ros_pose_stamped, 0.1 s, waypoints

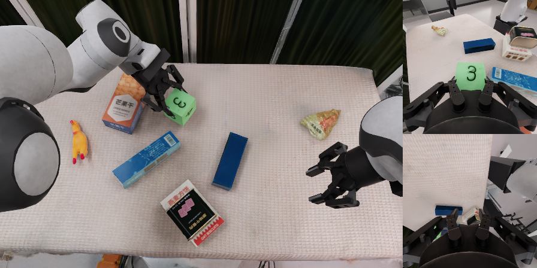R 318 -279 191, -10 48 -87, -98 10 18, 54. L 585 40 88, -37 -59 -72, -84 55 -2, 57. Camera 168 -22 837, 39 -1 -92, -1 -100 0
right_pose: {position: {x: 0.3184, y: -0.2785, z: 0.1908}, orientation: {x: -0.630, y: 0.733, z: 0.224, w: 0.121}}
right_gripper: {position: 0.0542}
left_pose: {position: {x: 0.5850, y: 0.0399, z: 0.0884}, orientation: {x: 0.437, y: -0.817, z: 0.188, w: 0.327}}
left_gripper: {position: 0.0573}

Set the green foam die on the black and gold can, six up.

right_pose: {position: {x: 0.3177, y: -0.2780, z: 0.1908}, orientation: {x: -0.631, y: 0.733, z: 0.224, w: 0.123}}
left_pose: {position: {x: 0.5790, y: 0.0420, z: 0.0964}, orientation: {x: 0.445, y: -0.809, z: 0.183, w: 0.337}}
left_gripper: {position: 0.0170}
